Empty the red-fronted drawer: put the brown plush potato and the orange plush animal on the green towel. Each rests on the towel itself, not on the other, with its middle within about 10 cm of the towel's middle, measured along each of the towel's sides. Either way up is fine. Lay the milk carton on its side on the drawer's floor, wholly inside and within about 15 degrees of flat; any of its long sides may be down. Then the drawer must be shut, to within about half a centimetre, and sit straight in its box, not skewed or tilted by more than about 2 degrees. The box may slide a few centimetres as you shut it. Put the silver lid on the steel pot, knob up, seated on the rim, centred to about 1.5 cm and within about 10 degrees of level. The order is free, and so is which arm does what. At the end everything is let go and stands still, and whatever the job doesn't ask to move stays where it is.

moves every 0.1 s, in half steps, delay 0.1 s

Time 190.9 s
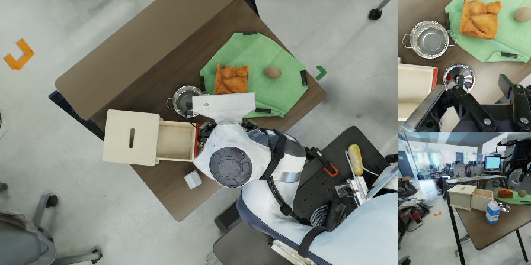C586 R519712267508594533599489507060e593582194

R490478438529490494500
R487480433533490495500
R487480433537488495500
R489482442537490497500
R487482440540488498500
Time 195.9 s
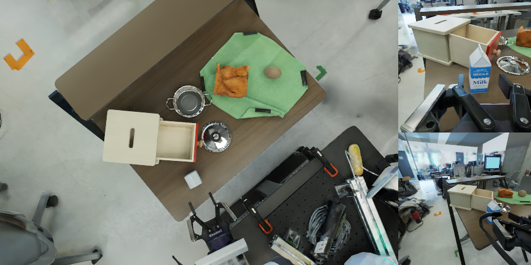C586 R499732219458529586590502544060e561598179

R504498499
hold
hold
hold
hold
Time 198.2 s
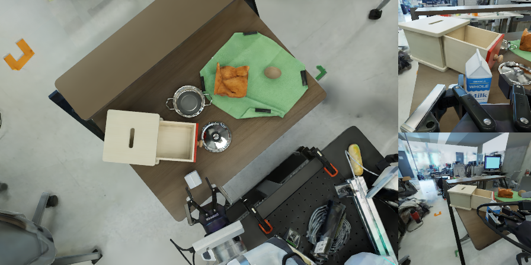C586 R496735229456527586589501546056e559601183

R491522503499498498460
R493516504499498498460
R498512501499500498461
R501512498499500498461
R503512497498500499461
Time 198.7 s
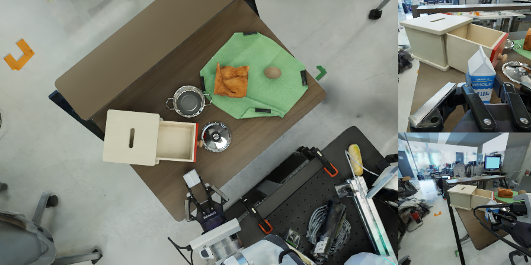C586 R495736230455527585589500546039e559602184

R505512497
R505512497
R506512495
R505478497495504496490
R504444499492506493490
R506434500481516486490
R510426501472526481490
R511424499467532479490
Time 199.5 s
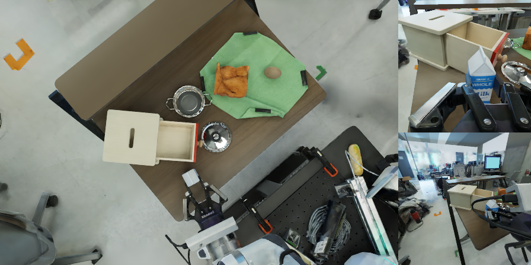C586 R494733231462536585591497542039e562598184

R509430497464532481490
R512440495462532482490
R514448496459534483490
R514454496456534486490
R509456497455534490490
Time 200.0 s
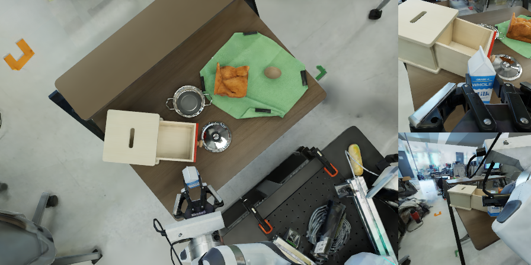C586 R494725232485560578597494523039e573589184

R509456499453532496490
R508456500454532499490
R508456500455532505490
R506456500455532509490
R506458502456534514490
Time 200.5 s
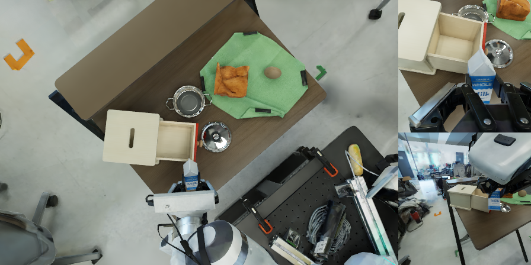C586 R494719235499581559600498505039e579585187

R505458504457534516490
R502460507463536520490
R501462509464536522490
R499464510467538525490
R499466510469540526490
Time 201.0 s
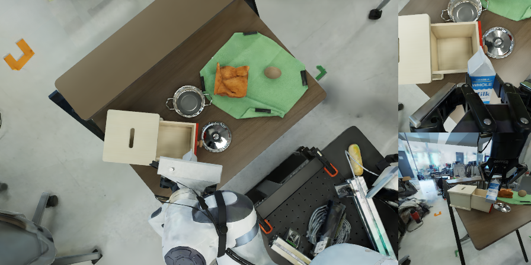C586 R492713241497593538598511482039e585584190

R498468514473542525490
R495472515473542525490
R492476519475544521490
R492478520473546519490
R487486521470546516490
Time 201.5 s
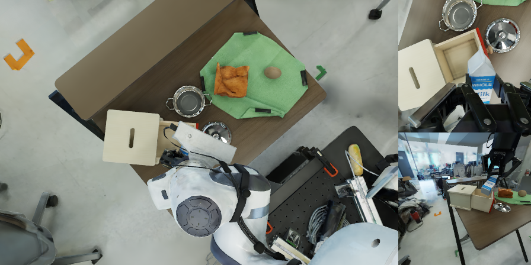C586 R491708250489596526586522454039e588584194

R481494521466546515490
R480506519459542510490
R481512515456536505490
R482514503461526503490
R481516494468516501490
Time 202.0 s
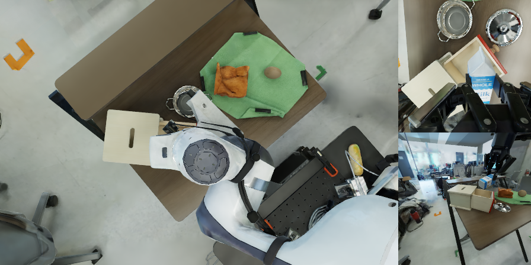C586 R489707260485598511569518430039e588587200

R480516483473510500490
R482516478477506499490
R484512476477504499490
R487510475480504498490
R489508476480504498490
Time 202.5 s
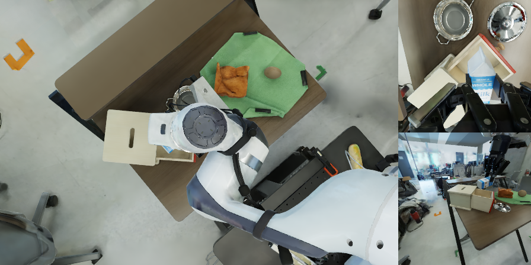C586 R487711263484599504565513425039e587591206

R489508476480504498490
R488504471482502499490
R491502468484500499490
R492498464486498498490
R493496460488498498490
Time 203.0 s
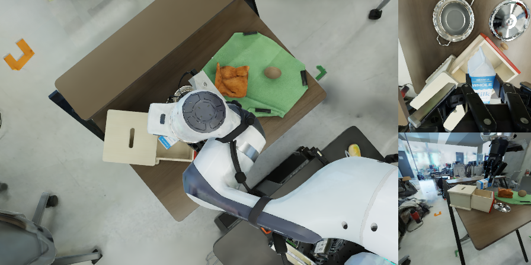C586 R486712265483599500563511423038e586594209

R494494458489498496490
R496494459489498496490
R498494466490498497490
R500496479
R503496490
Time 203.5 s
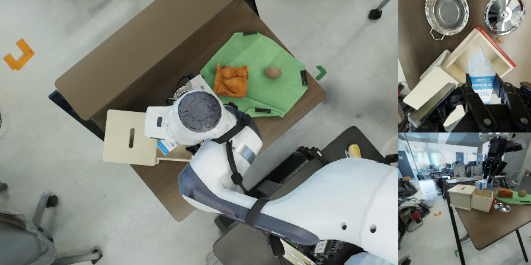C586 R485712260484599495564506423038e586594209

R505498497
R504498501
R504498501
R504498501
R504498501
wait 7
R504516501
R505532506501498496490
R500546506
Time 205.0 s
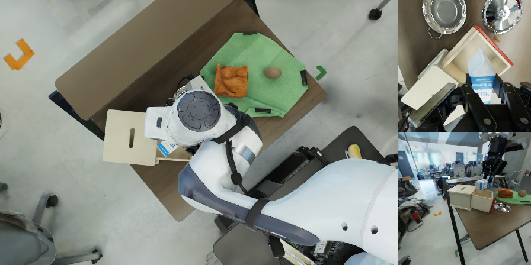C586 R486712260485599494564505423038e586594209

R493558510
R486570510
R479576514
R474578517506498502490
R471574518508500502490
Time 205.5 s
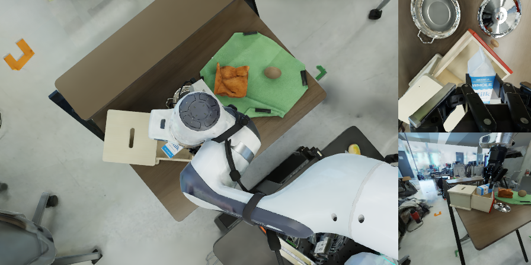C586 R487721259487599492564503424038e584597211

R471566520508500502490
R473550519506500500490
R480548517506502500490
R480542517506502500490
R481540515506502502490
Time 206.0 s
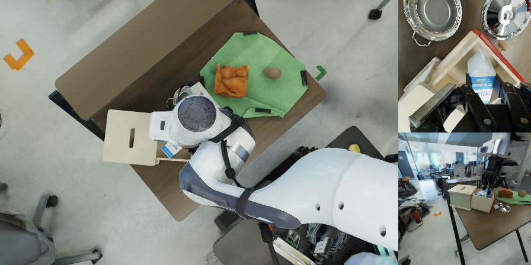C586 R486728259487599492565503424039e582601213

R481538515506502502490
R481538515508502502490
R481540515508502500490
R481536513508502500490
R481530513506502500490
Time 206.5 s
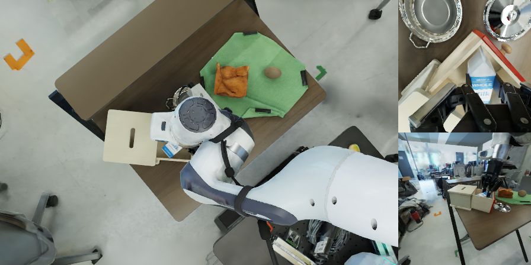C586 R486732259486599492565503424039e581603214

R481524515506502500490
R481520515506502500490
R481520515506502500490
R481518515506502500514
R482518511506502502509
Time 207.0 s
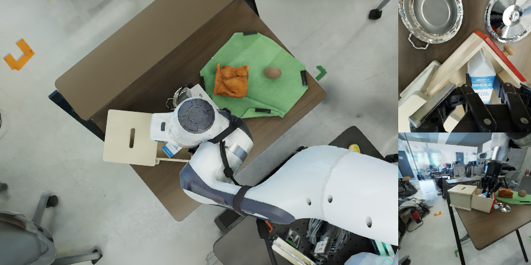C586 R485733260487599494565504424039e580604215

R487514509504502501509
R492508506
R499502504
R501496502
R502496501
